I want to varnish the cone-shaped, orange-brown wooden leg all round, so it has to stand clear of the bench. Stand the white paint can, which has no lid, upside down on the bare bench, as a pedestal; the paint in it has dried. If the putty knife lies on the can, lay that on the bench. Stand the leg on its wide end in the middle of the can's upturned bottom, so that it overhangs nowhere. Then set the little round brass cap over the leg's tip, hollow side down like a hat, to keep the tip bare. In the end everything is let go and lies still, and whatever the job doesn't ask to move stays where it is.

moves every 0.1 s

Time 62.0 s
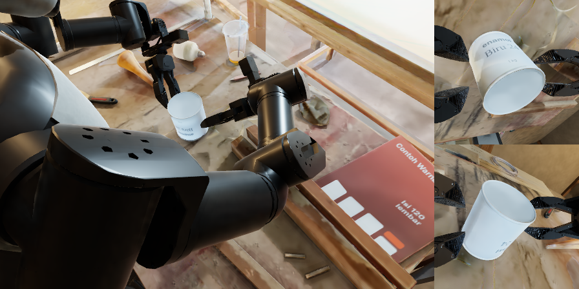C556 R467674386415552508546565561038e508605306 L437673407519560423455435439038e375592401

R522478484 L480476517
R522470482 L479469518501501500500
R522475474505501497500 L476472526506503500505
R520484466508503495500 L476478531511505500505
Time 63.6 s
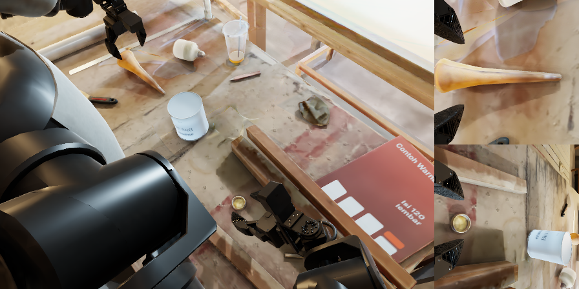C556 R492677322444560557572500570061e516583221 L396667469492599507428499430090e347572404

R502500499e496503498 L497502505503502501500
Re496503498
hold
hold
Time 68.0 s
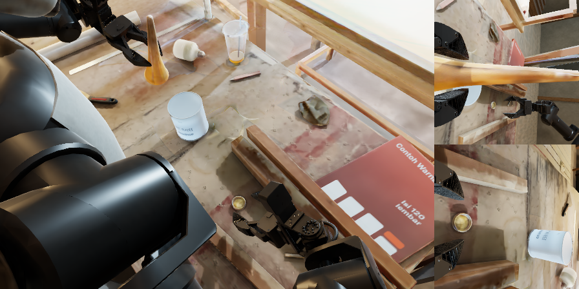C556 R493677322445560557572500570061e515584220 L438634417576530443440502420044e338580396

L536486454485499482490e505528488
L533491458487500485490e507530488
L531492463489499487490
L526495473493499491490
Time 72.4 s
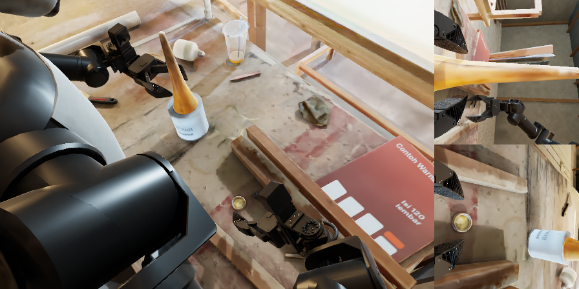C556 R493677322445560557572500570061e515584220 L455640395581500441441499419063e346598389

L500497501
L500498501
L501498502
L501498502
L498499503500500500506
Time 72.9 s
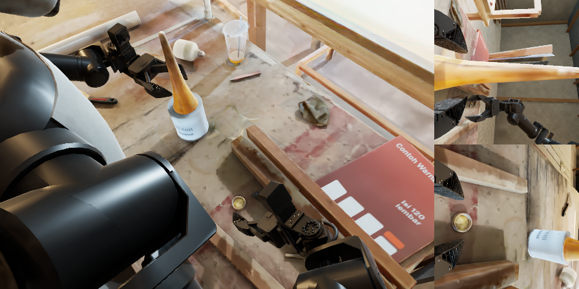C556 R493677322445560557572500570061e515584220 L455640395581500441441499419065e346598389

L496499504500500500506
L488500510500500500519
L480500515500500500516
L471501524501499500519
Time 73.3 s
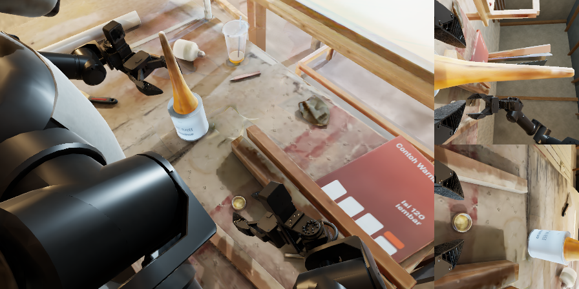C556 R493677322445560557572500570061e515584220 L449639399580499440440500420082e345598389

L464502528501499500512
L458503534500499501509
L455502536
L456502536
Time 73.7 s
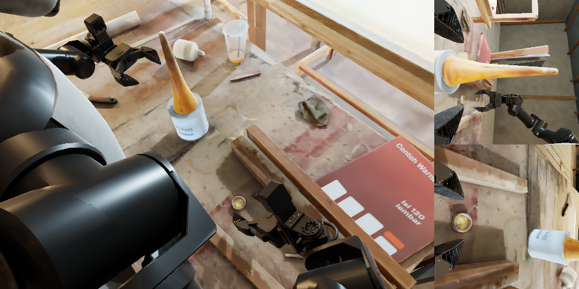C556 R493677322445560557572500570061e515584220 L431639411580499440440499420092e345597390

L459501534e508505500
L472501525
L483500519
L493499509
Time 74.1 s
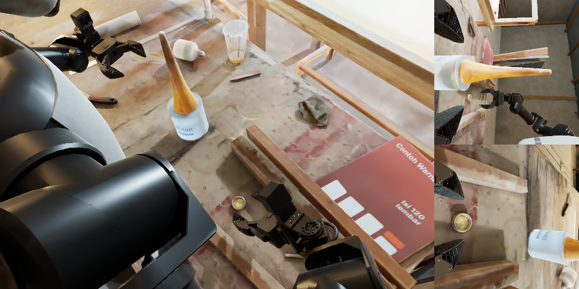C556 R493677322445560557572500570061e515584220 L420640420580500440440500420092e348598390

L499499504
hold
hold
R499503502
R498506504
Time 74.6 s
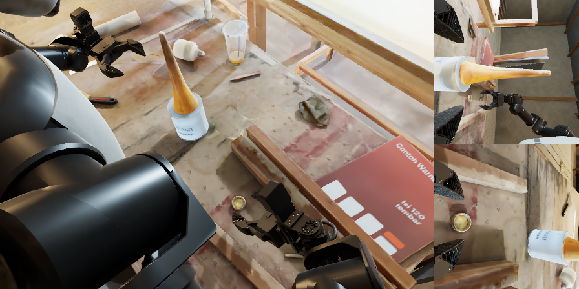C556 R492678323444560557572500570061e514585220 L420639421581500441441500419092e349598390

R495512508
R493518512
R492519513500501500494
R494518512500501500494
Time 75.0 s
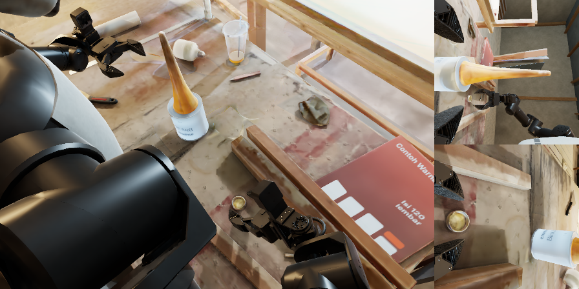C556 R489685327445561557572500569060e511593223 L420639421581500441441500419092e349598390

R496515508500500500495
R498512504
R500508502
R500506501
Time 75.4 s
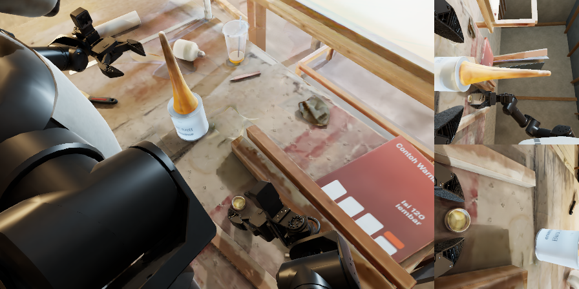C556 R488689329445561557572500569057e509597225 L420639421581500441441500419092e349598390

R500504500
R500503500
R500501500500500500460
R500500500500500500460
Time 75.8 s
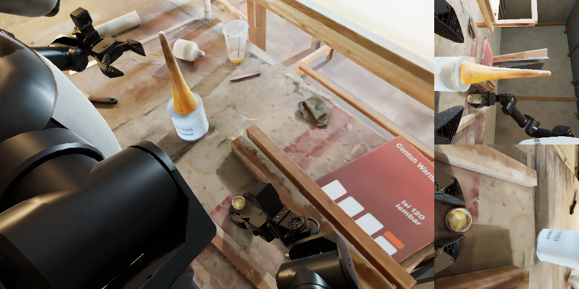C556 R488690329445561557572500569043e508598225 L420639421581500441441500419092e349598390

R500500500500500500460
R501501500500500500463
R501501500500500500463
R500500500500500500463
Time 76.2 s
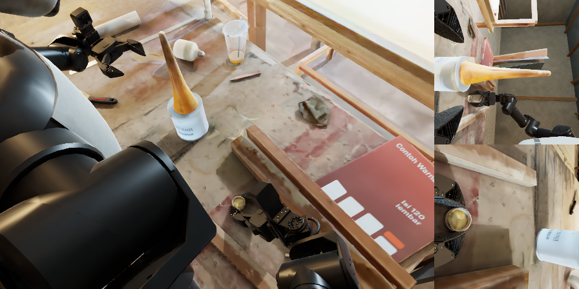C556 R488690329445560558572500569038e509597225 L420639421581500441441500419092e349598390

R500500500
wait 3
R500496500501500500490
R500492500502500499490
R500480501504500497490
R500470503507500495490
R498463507512499492490
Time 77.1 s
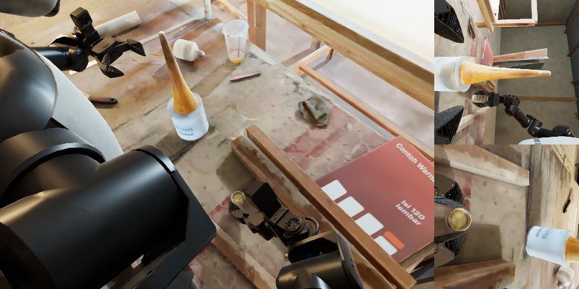C556 R488681330449559563572490568038e510592222 L420639421581500441441500419092e349598390

R495461510515499489490
R493462516519500486490
R491463520523499484490e484498486
R490464522523499484490e478506488
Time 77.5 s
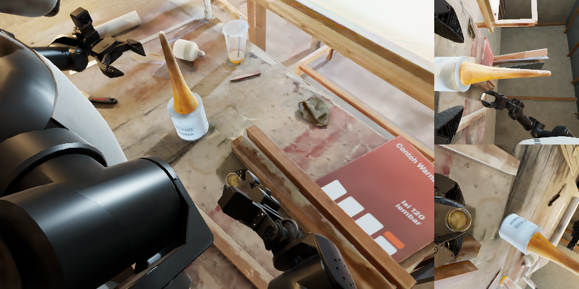C556 R486666337460548578565455561038e507588216 L420639421581500441441500419092e349598390

R493464524524501483490
R493463524525500483490
R492464523524500484490
R493464524524500483490
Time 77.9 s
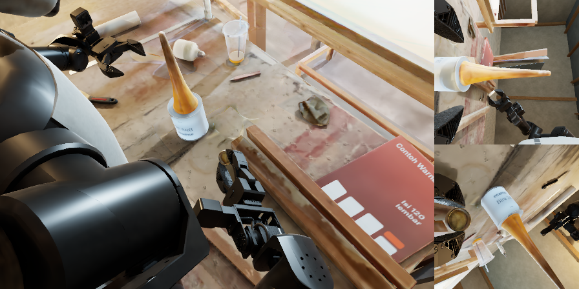C556 R483652347470526592549421538038e500593215 L420639421581500441441500419092e349598390

R493463525524500483490
R494464524524500483490
R492465523525500483490
R493466523525500483490e482525516
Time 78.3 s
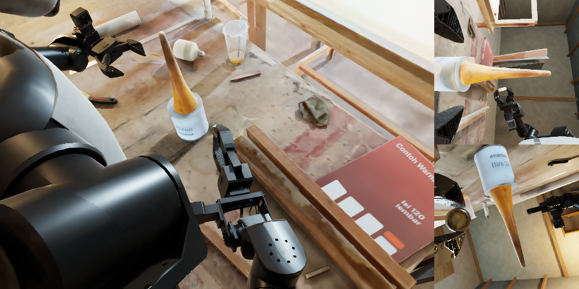C556 R480637357473498596525403505038e493601219 L420639421581500441441500419092e349598390

R493468523524500483490
R495467523524500483490
R494467522524500483490
R494467523524500483490
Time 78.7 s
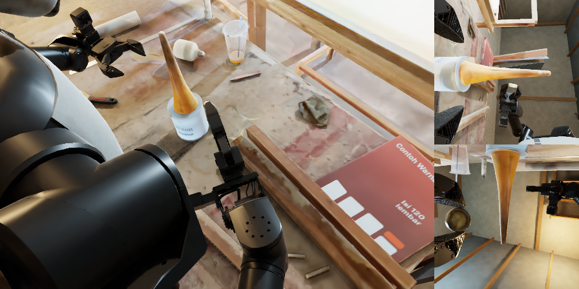C556 R477624365469472591499405470038e489611228 L420639421581500441441500419092e349598390

R493467523524500483490
R494467523525500483490
R494467522524500483490
R494468522524500483490
